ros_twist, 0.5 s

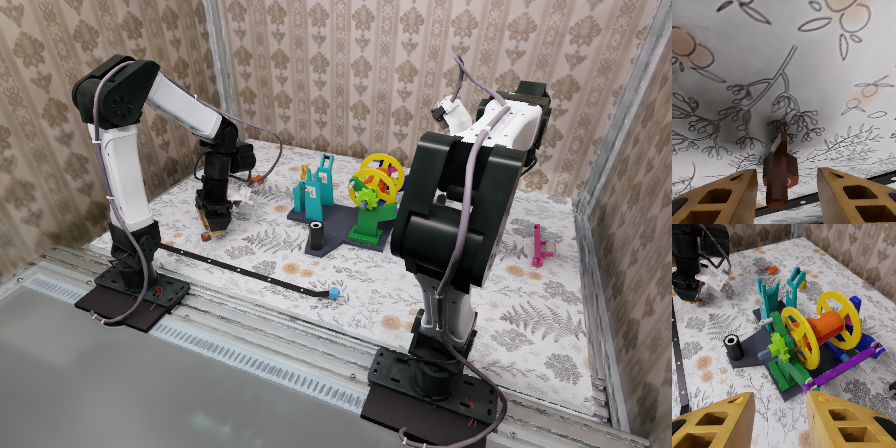R 266 -204 274, 42 79 -45, 89 -46 1, 28. L 205 280 28, -24 13 -96, -53 -85 2, 33. Camera -405 -304 598, 76 31 -58, 38 -92 0

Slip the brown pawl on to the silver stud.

right_twist: {linear: {x: 0.000, y: 0.000, z: 0.000}, angular: {x: 0.00, y: 0.00, z: 0.00}}
right_gripper: {position: 0.028}
left_twist: {linear: {x: -0.002, y: 0.001, z: -0.001}, angular: {x: 0.00, y: 0.01, z: 0.01}}
left_gripper: {position: 0.033}
